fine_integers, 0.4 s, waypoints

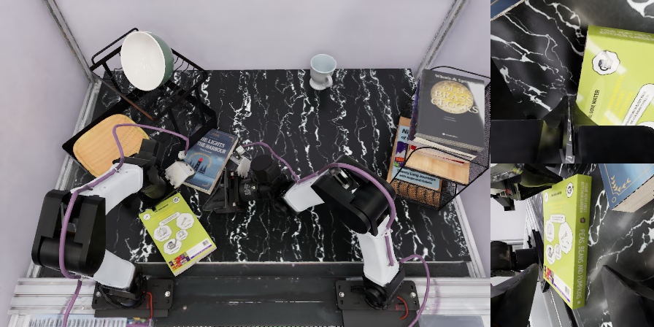R 224 111 57, 7 93 -35, 28 -36 -89, 69. L 247 281 25, 20 -6 -98, -75 -65 -11, 0. Camera -172 10 975, 50 1 -86, 1 -100 -1
22423,11126,5689,-19268,-2307,-2564,6943,24668,28076,2460,-28103,12969,-3301,0

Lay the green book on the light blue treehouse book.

21718,12122,6757,-18852,-2645,-2255,6946,24668,28076,2460,-28105,12971,-3311,0
